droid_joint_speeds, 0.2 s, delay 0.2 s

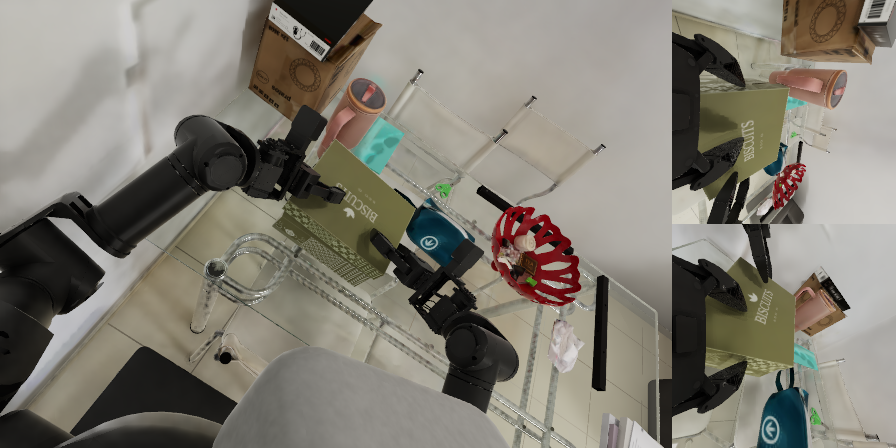R joints -26 -17 11 -92 -46 58 8, 600 -77 139, 61 60 -53, 39 -80 -46, 92. L joints -28 22 -14 -97 63 60 21, 613 105 168, 70 -40 -59, -26 -91 32, 92. Camera 100 100 853, 53 -8 -84, 45 -82 36

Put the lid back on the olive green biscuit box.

[-0.30, -0.07, 0.27, 0.25, -0.35, 0.12, -0.44, 0.00, -0.06, 0.02, -0.03, 0.37, 0.05, -0.11, -0.28, 0.00]
